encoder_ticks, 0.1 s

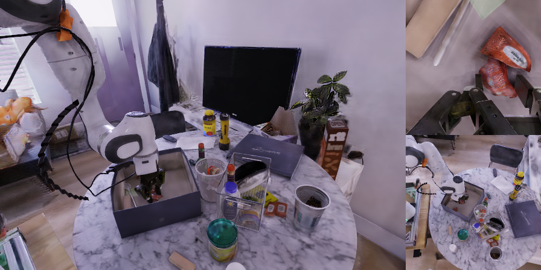R joints 24 32 -7 -139 21 171 77, 446 110 14, 0 0 -100, 98 18 0, 45. Camera 140 -434 571, 67 59 -45, 65 -76 -4
2325,2411,1973,465,2283,3997,2927,45

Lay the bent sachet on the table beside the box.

2329,2402,1970,456,2282,3995,2929,5
